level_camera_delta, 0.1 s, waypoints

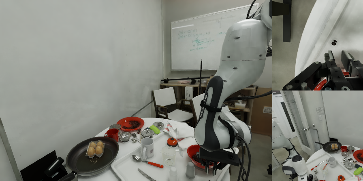R 321 550 513, 1 100 1, -91 1 41, 22. Camera 606, -2 24 97, 100 6 0

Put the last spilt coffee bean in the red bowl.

R497505499499502501501
